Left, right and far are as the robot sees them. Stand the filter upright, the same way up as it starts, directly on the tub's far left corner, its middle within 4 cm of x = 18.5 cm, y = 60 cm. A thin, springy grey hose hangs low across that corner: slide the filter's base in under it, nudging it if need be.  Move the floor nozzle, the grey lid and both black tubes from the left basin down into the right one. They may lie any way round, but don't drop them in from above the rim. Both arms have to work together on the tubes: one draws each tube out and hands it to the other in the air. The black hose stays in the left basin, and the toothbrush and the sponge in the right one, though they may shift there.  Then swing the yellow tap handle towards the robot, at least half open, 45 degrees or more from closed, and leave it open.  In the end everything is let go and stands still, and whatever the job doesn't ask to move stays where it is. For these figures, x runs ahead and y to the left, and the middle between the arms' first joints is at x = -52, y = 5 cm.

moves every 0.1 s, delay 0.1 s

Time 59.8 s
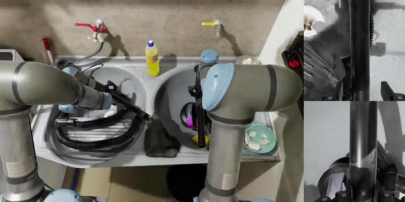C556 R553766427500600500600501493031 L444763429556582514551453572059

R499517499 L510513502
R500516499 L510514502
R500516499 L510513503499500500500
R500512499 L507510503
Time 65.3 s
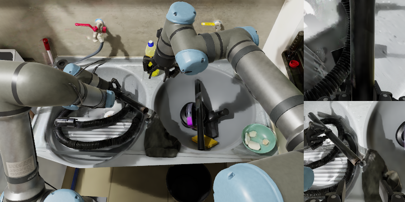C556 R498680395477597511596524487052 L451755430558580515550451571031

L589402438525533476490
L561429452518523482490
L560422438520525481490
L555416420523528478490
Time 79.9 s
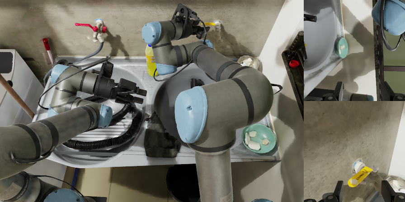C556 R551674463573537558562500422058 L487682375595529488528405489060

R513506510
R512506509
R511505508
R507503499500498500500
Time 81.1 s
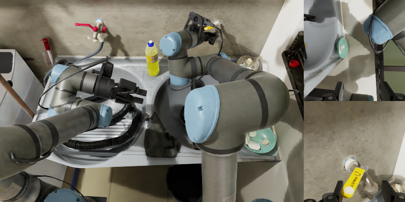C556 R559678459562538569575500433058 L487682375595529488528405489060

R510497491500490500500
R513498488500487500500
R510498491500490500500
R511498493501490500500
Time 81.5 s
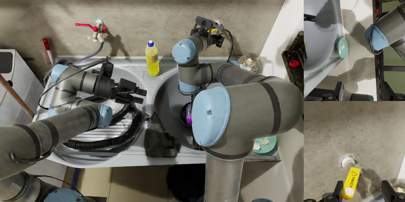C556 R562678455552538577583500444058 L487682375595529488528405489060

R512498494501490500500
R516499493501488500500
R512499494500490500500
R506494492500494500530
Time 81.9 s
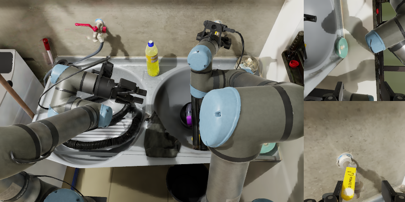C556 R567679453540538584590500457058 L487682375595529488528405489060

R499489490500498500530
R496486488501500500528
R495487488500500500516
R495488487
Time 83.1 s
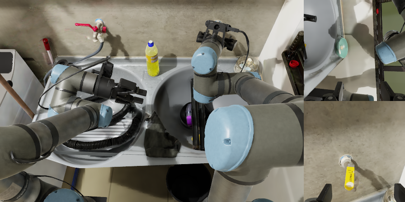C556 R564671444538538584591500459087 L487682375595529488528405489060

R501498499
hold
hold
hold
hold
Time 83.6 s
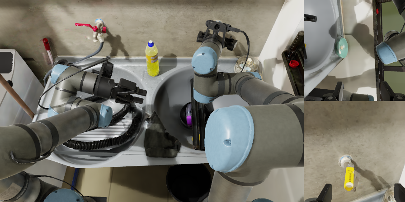C556 R564670444538538584591500459087 L487682375595529488528405489060

hold
hold
hold
hold
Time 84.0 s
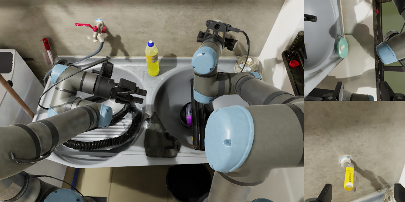C556 R564670444538538584591500459087 L487682375595529488528405489060

hold
hold
hold
hold
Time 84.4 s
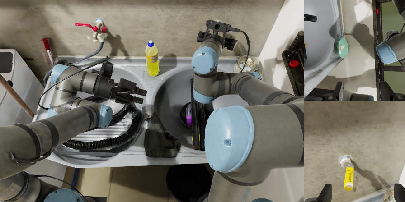C556 R564670444538538584591500459087 L487682375595529488528405489060

done
